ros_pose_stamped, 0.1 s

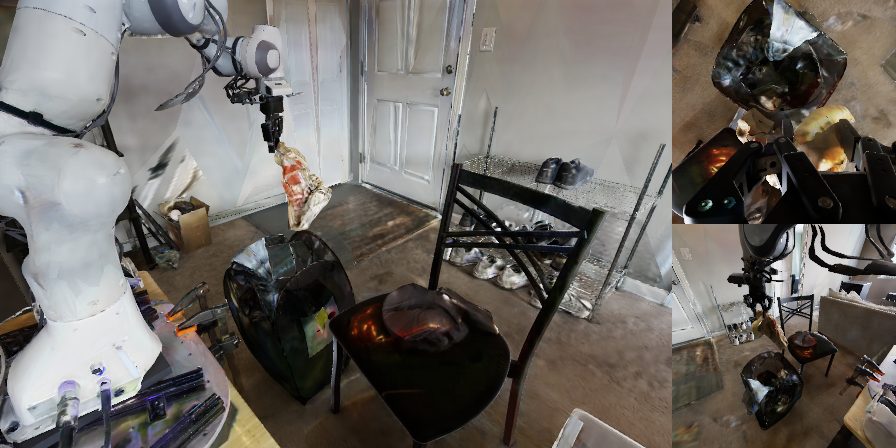R 615 369 195, -1 5 -100, 81 58 2, 46. Camera -16 -573 483, 61 64 -46, 71 -70 -2
pose: {position: {x: 0.6153, y: 0.3689, z: 0.1955}, orientation: {x: -0.458, y: -0.888, z: -0.019, w: 0.017}}
gripper: {position: 0.0465}

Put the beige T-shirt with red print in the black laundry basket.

pose: {position: {x: 0.6127, y: 0.3670, z: 0.1895}, orientation: {x: -0.437, y: -0.898, z: -0.023, w: 0.036}}
gripper: {position: 0.0131}
